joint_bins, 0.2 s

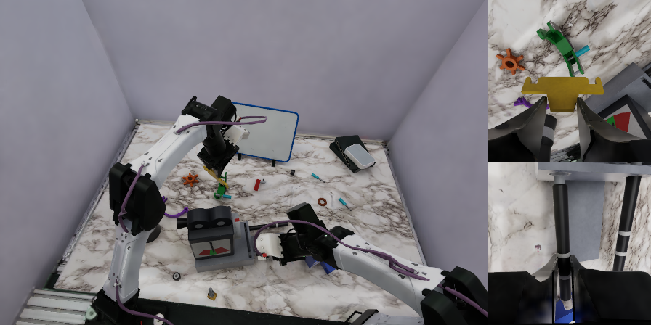R joints 37 79 38 -22 -19 -66, 214 -107 46, 13 52 -84, 93 23 29, 15. L joints -24 126 128 -76 5 12, 411 122 162, 22 -17 -96, -60 -80 0, 37. Camera -77 5 810, 63 4 -78, 9 -100 3

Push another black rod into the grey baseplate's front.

130 129 129 128 127 130 0 128 128 128 128 128 128 60
